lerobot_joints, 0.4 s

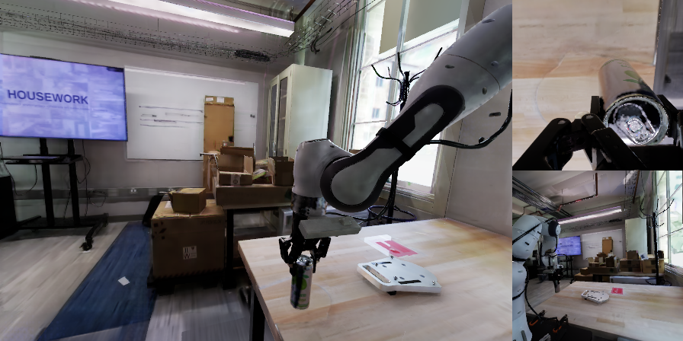R joints -17 25 42 -125 -30 142 45, 510 238 148, 3 0 -100, 2 100 0, 54. Camera 68 525 488, 94 -31 -15, -31 -95 4
{"j1.pos": -16.7, "j2.pos": 24.9, "j3.pos": 41.7, "j4.pos": -124.6, "j5.pos": -30.1, "j6.pos": 141.6, "j7.pos": 45.1, "grip.pos": 62}

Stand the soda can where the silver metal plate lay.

{"j1.pos": -11.1, "j2.pos": 37.8, "j3.pos": 36.8, "j4.pos": -107.6, "j5.pos": -33.0, "j6.pos": 134.6, "j7.pos": 41.3, "grip.pos": 16}
